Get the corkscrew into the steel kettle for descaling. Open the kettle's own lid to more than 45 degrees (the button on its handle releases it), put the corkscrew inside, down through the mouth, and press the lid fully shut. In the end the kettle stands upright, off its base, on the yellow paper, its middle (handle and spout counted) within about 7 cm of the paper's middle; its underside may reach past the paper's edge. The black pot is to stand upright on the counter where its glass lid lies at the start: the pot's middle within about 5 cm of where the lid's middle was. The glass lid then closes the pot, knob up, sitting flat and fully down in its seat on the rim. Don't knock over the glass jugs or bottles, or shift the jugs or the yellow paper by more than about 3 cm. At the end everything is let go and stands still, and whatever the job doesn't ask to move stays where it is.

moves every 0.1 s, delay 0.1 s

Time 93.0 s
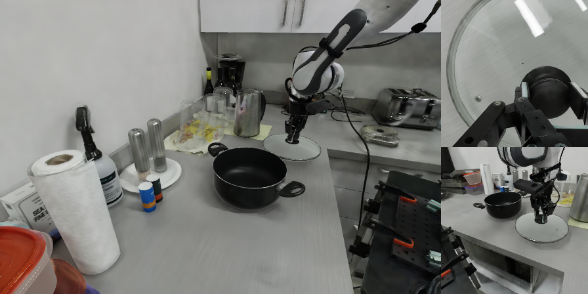C528 R580604457501600499423499436045e624463380

R514500550
R511499544
R513499546
R513499548
R515498552
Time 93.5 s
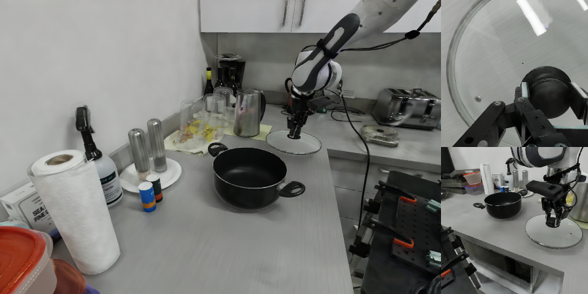C528 R586604469500600498423499436045e625467386

R512498545
R513499547
R514499548
R516499553
R512499545
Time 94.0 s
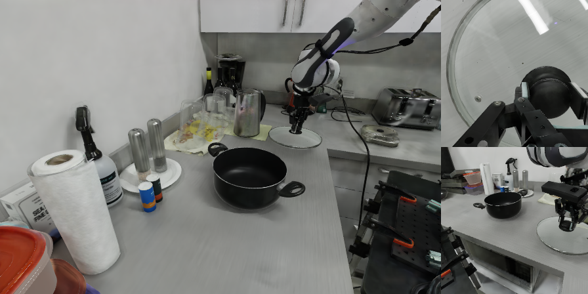C528 R592604482500600498423499436045e627472392

R514499548
R514500549
R515499552
R512499546
R510507540
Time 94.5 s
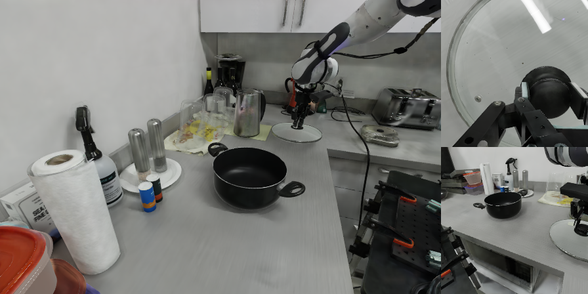C528 R598604496500600498423499436045e628479398

R506513532
R504517527
R503517524
R502512521
R501508518
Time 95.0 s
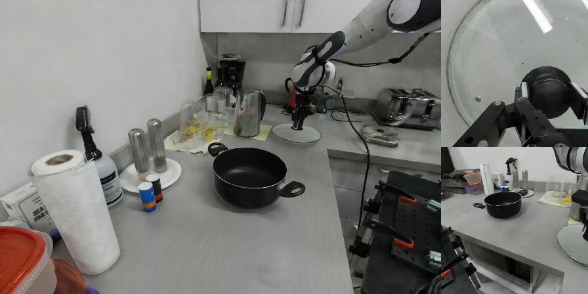C528 R601609502500600498423498436045e629487402

R501506515503501500490
R501505513503501500490
R501505512503501500490
R501506513503501500490
R500505514503501500490
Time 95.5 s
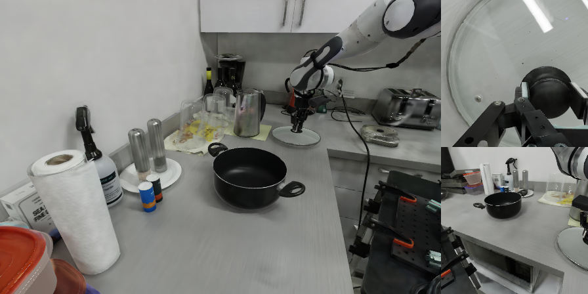C528 R601613503500600497423498436045e629490404

R500503514504501500490
R500502514504501500490
R501501512503501500490
R501501512503501500490
R501501512503501500490
R501501512503501500490
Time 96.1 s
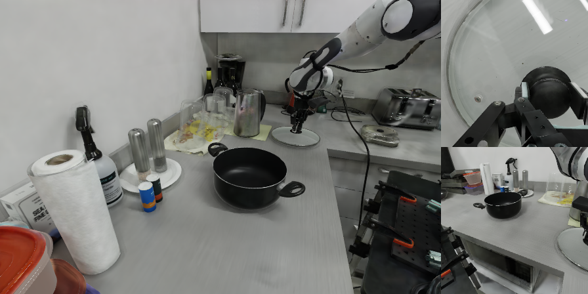C528 R601614504500600497423498436045e629491404

R501501511503501500490
R501501509
R500500506
R499499503
hold
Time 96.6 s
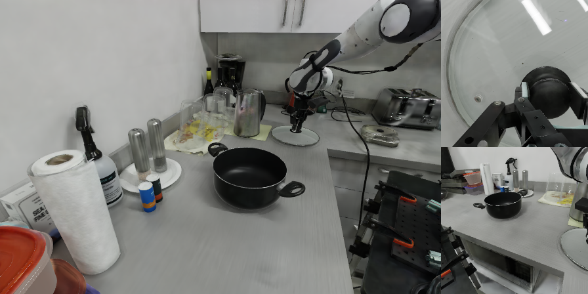C528 R601614507500600499423499437045e629493405

hold
hold
hold
hold
hold
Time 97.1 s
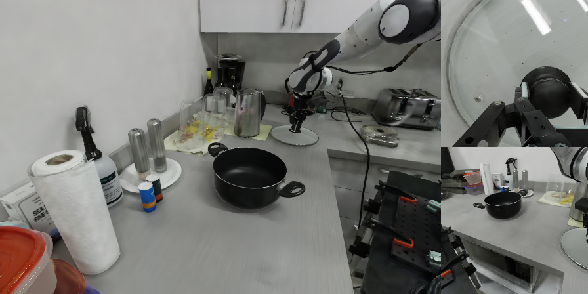C528 R601614507500600500423500437045e628493405

hold
R501499499500501500524
R501500499500501500524
R501500498500500500524
R501501497500500500518
R501502495499500500508
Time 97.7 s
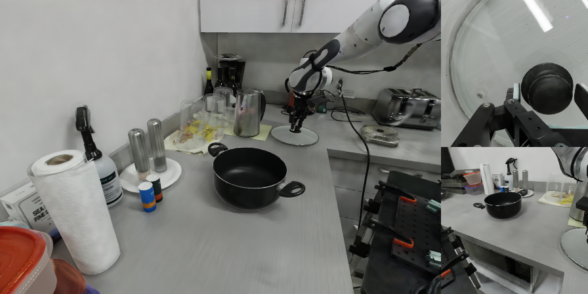C528 R601613508500600501423500437066e628493405

R501503495
R501503494
R501503495
R501502496
R500500497
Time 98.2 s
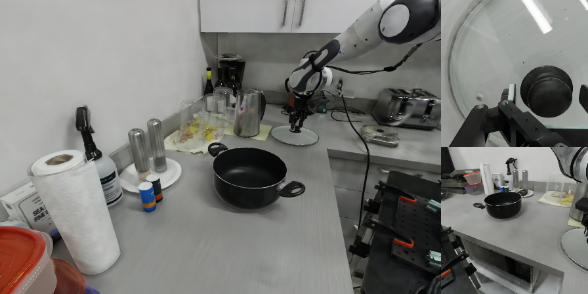C528 R601614507500600500423500437070e628493405

hold
hold
R499480500
R499463500
R493445492500498500500
R488434482499496500500
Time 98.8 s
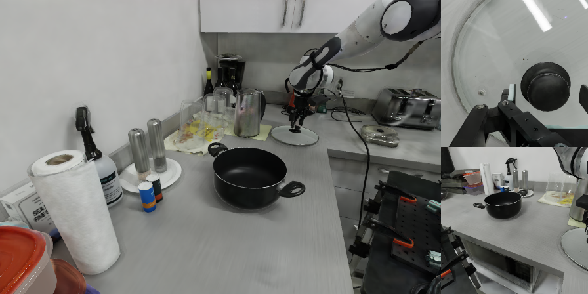C528 R601610508499600501423500437070e628490403

R480447469498493499500
R475464460498490498500
R473482455497488498500
R481494463498490497500
R482497466499489497500
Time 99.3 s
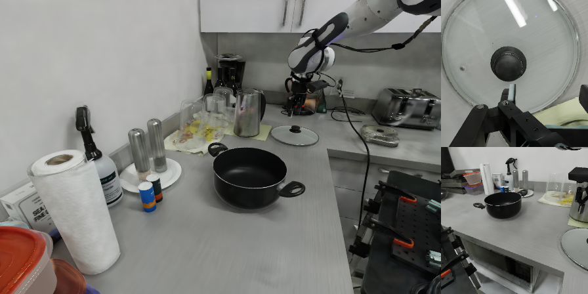C528 R590593499498600501427499432070e627477396

R482496468500488498500
R478494467501487498500
R483494474501489498500
R481492473501489498500
R479492472502488498500
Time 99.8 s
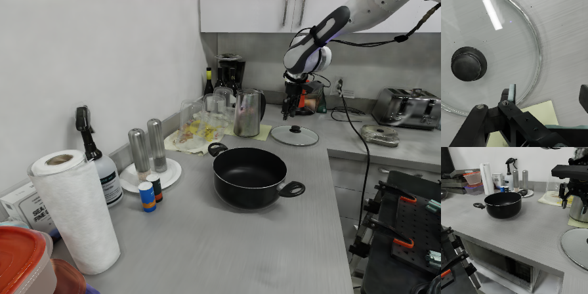C528 R581592486498600499435498424070e625472390

R476492469502487498500
R481494475502489498500
R480493474502489499500
R479493474502488499500
R476492471502487499500
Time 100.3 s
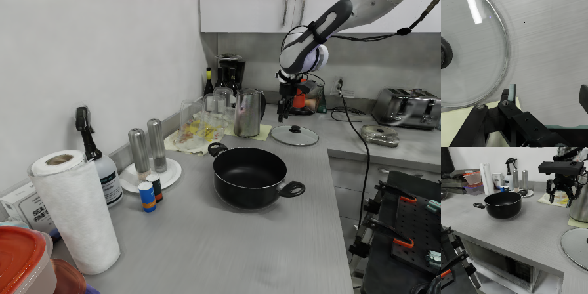C528 R571590475499600499444498417070e623467384

R481493477502489498500
R479493476502489498494
R477493476502488498494
R474492473502487499495
R479493479502489499500
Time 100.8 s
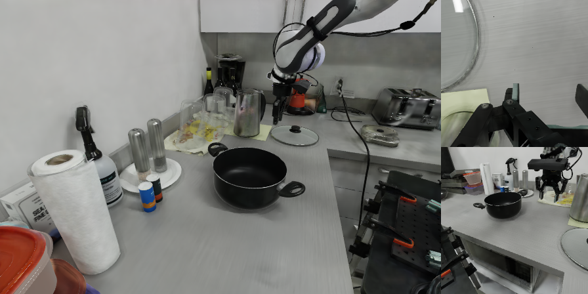C528 R561588463499600498454498411063e621464380

R479493478502489499500
R478493477502488499500
R474493474502487499500
R478494479502489499500
R477493478503489499491
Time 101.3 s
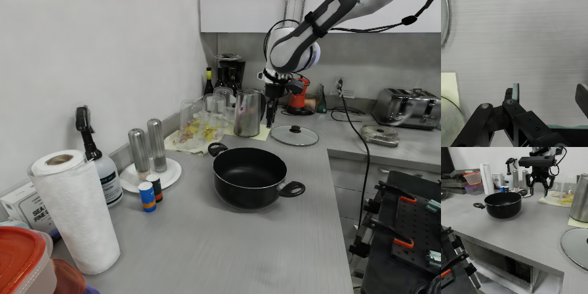C528 R552586453499600498464497407063e620462376

R476493477503488499491
R473492474503487499494
R478493480502489499500
R477493480502489499495
R477493480502489499494
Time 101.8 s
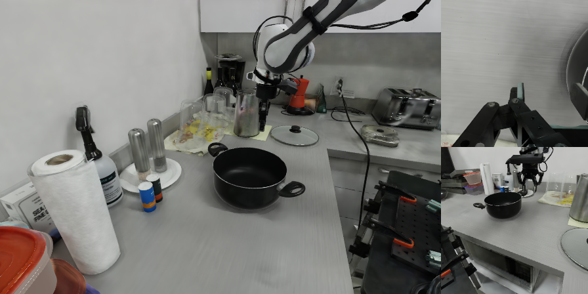C528 R540584441499600498476498403054e618460371

R477493479502489498495
R478493480502489498500
R482493483502490498500
R486494488502492498500
R490494492502493498500
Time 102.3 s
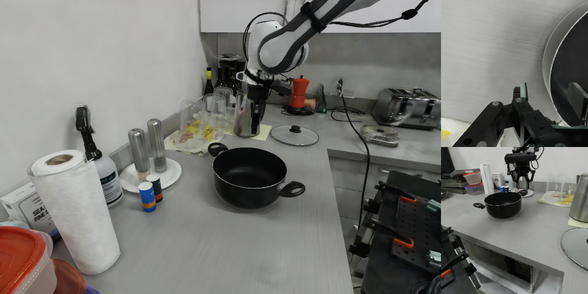C528 R531582431498600499486498401049e616460369

R493495495501494498500
R494495497501495498500
R495496498501495498500
R495496498501495498500
R495496498501495497500
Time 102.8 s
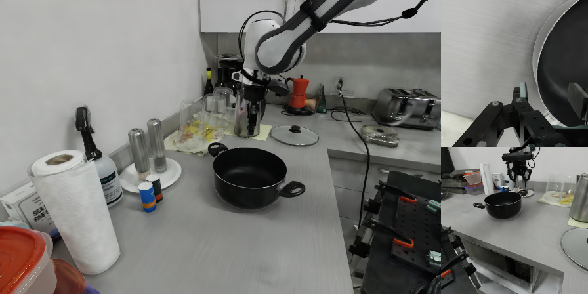C528 R528582427498600499490499401049e615459367

R495495498501495497500
R496495501501495497500
R498495503501496498500
R499496506501497498500
R500496507501497498500
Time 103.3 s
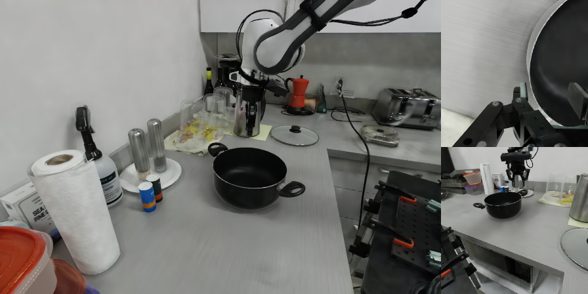C528 R526582425498600499492499400049e614459367

R500497507501497498500
R500497507501497498500
R500497506501498498500
R499498505
R499499504
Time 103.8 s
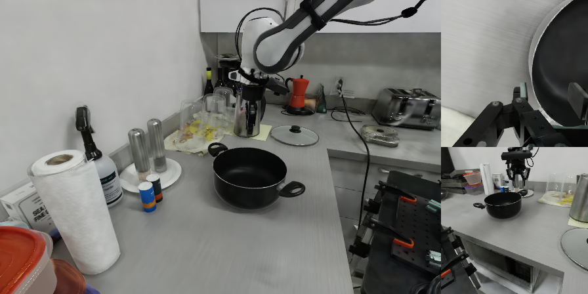C528 R527581426499600500494500400049e614459367

R499501502
R499503501
R498503500
R498503500
R498503500
R498502500
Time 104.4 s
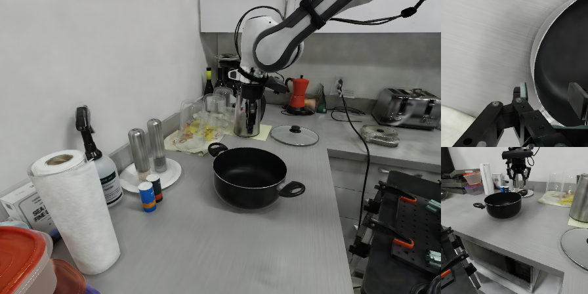C528 R527580426500600500495500400049e615459367

R499502501
hold
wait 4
R502512501
R504525502
R505539503
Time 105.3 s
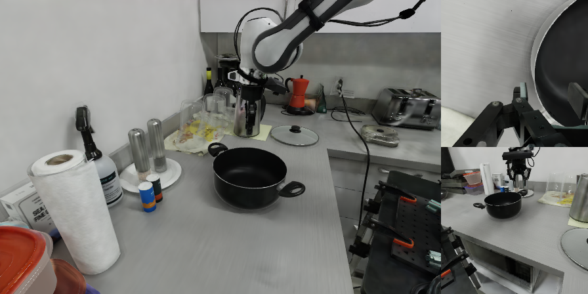C528 R527582426500600499495499400049e614460368

R505546503
R505540503
R504535503
R503527503
R502522502
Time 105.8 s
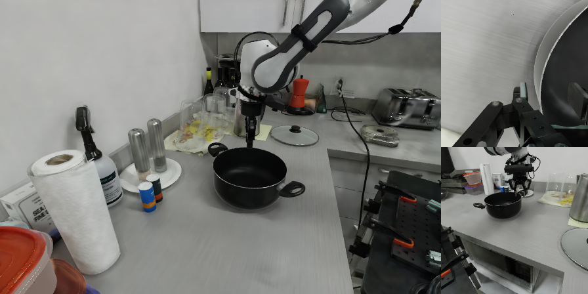C528 R528596427501600498495498400049e610465372

R502518502
R502513502
R502511503
R502510503
R502510503
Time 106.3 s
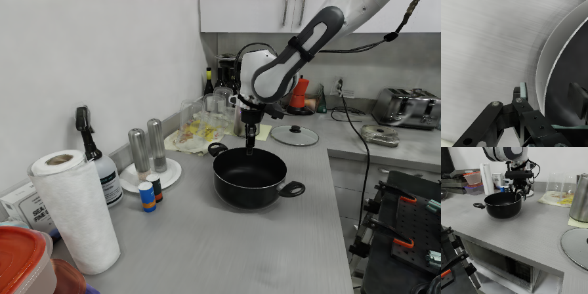C528 R528602427500600498495498400049e608468374

R501511503
R501511503
R501510503
R501507503
R500504503
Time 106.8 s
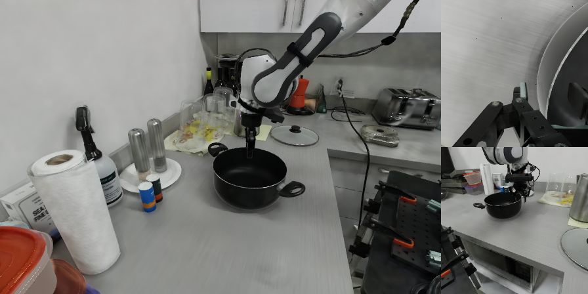C528 R528605427500600498495498400049e607470375

R500501503
R500500503
R500500503
R500500503
R501500502
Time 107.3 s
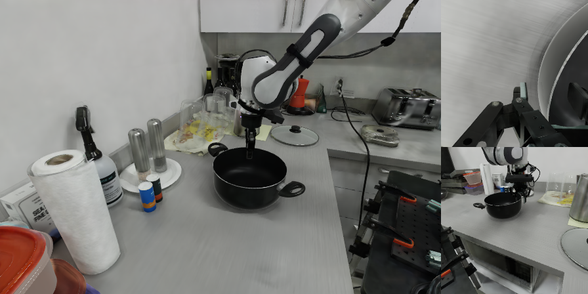C528 R528605427500600498495498400049e607470375

hold
hold
R502501498
R502500498
hold
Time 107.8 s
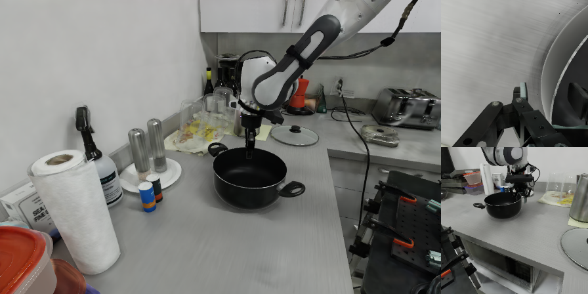C528 R528606428500600500495500400049e606470375

hold
hold
hold
hold
R500498500500500500460
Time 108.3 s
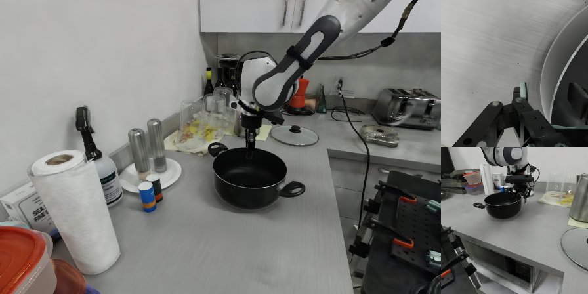C528 R528606427500600500495500400049e606470375

R500498500500500500460
R500498500500500500460
R500498500500500500464
R501499500500500500474
R501499500500500500484
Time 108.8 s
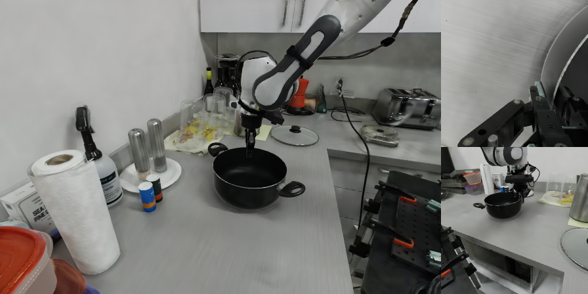C528 R528606428500600500495500400011e607470375

R501500499500500500493
R501500499500499500495
hold
hold
hold
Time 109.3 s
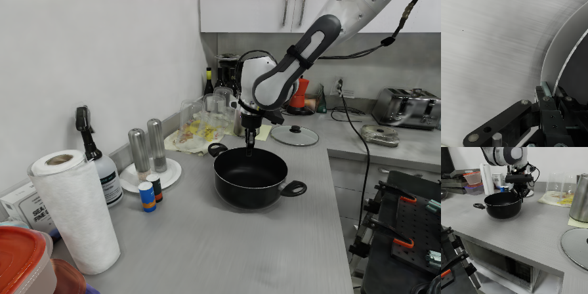C528 R528606427500600500494500400004e607470375

hold
hold
hold
R500486500
R500472500
R500451500
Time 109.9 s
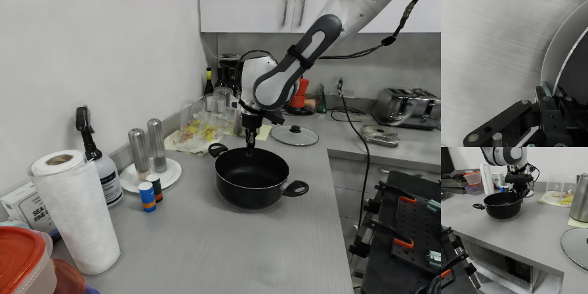C528 R528605427500600500494500400004e607469374

R500431500
R515425506
R529425512
R541445516
R547465518497502500496
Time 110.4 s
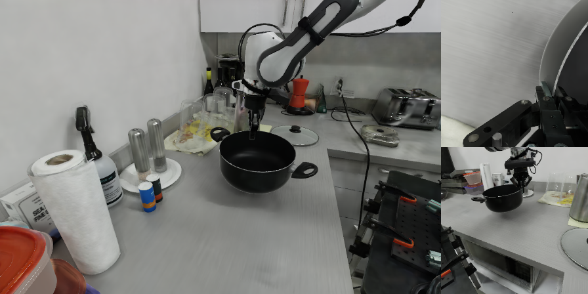C528 R532587431500600503496503400004e614461369

R548481517496502500496
R533489510496502501496
R528490511496501501496
R526489515496501502496
R529487520497501503496
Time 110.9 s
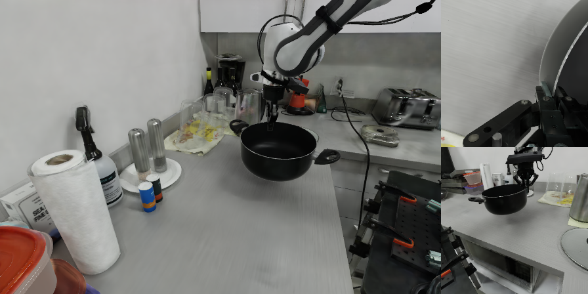C528 R549584438503600502496503400004e622456368

R522486517497502503496
R521486522498502504496
R520486526498502504496
R521487531498502504496
R515487525498502504496
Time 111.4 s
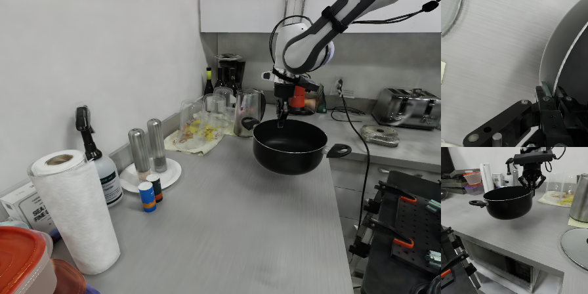C528 R561583446503600502496502400004e625455369

R511488531498501504496
R507487536498501504496
R506488544498501504496
R501490538498502503496
R501501539497502503496
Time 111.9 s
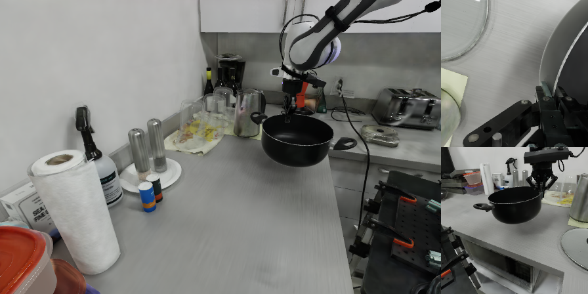C528 R570582457502600503496503400004e628456372

R500510539496502502496
R498513537496501502496
R496524531496501502496
R492532523496501502496
R489530516496501503496
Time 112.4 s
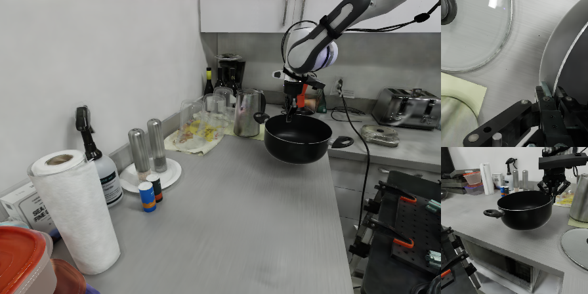C528 R575587467503600503496503400004e626461379

R487529513497502503496
R487525512498502504496
R487520512499502504496
R488516512499502504496
R489511512498502503496
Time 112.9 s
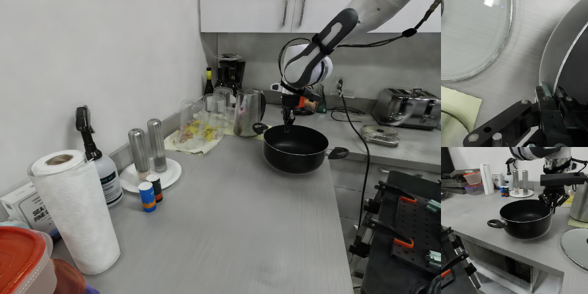C528 R574600468503600501496501400004e623467384

R489508511498502503496
R489506512498502503496
R489505511499502503496
R489506511499502503496
R489508510499502503496
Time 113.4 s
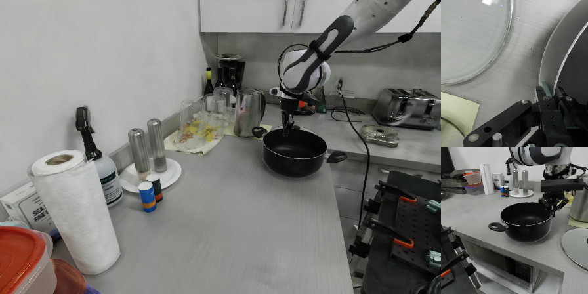C528 R574604468503600501497501400004e622469386

R490509510499502503496
R490508510499502503496
R490507509499502503496
R490506509499502503496
R490505509499502503496
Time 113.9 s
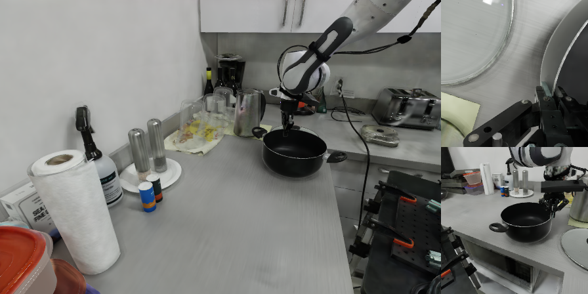C528 R574605468502600501497501400004e622470387

R491504509499502503496
R493502507
R496500505
R498500503
hold
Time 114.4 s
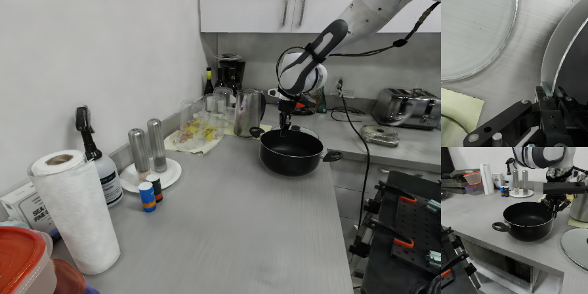C528 R571606471500600500495500400004e621472388

hold
R501500498
R502500497
R501500497
R501500497
R501500497
R502500497
R501500497
R501500497499500499540
R502500497499500499540
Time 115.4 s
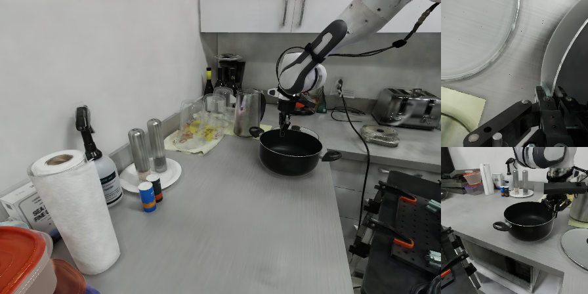C528 R571606471499600500495500400005e621472388

R501500498499500499539
R500499499500500500530
R500499500500500500520
R500499500501500500511
hold
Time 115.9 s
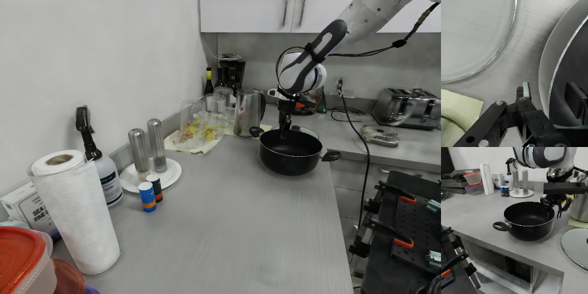C528 R572606470500600499495499400044e621472388

hold
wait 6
R501483500
R501467500
R503447501500501500500
R506433500499503499500
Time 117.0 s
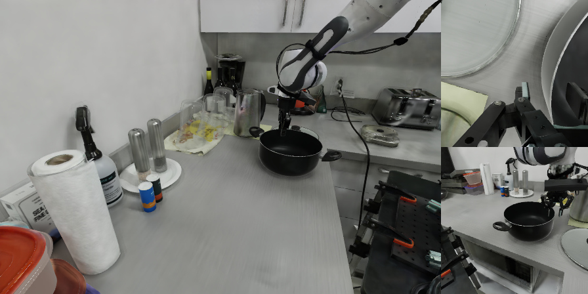C528 R571601472499600501495501400045e622470387

R517449509498510499500
R526470520498517499500
R525492519498516499500
R525509524497519499500
R523517528497521500500
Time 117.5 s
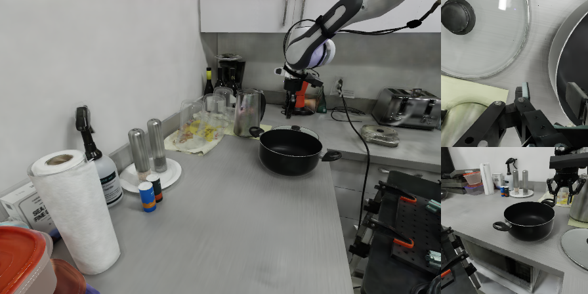C528 R577585477500600503483502401045e626464383

R515517525497518500500
R516519530497519500505
R518520534497521500505
R514517529497518500500
R516518532498520500506
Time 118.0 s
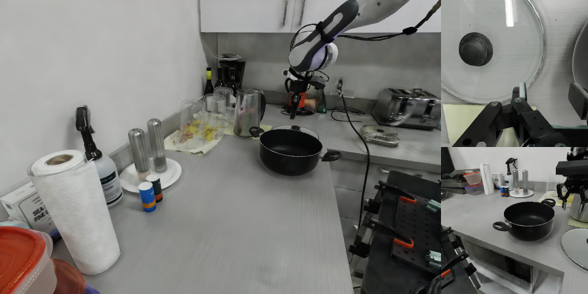C528 R586589486500600502462502408050e627468387

R518519535498521501506
R514516529498518501500
R514517530497518500507
R513516528497517500507
R511516527497516500506
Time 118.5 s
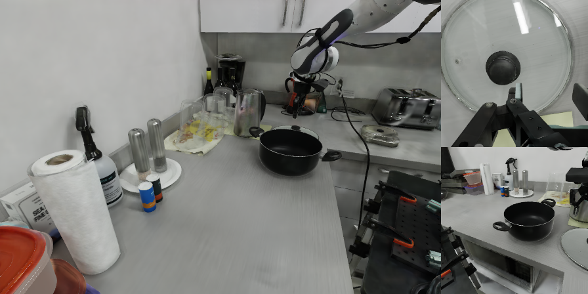C528 R594593496500600502443502418061e627474393

R509515524498514500500
R507514521498512500507
R505513517498510500507
R504511514498509500506
R503510513498508501500
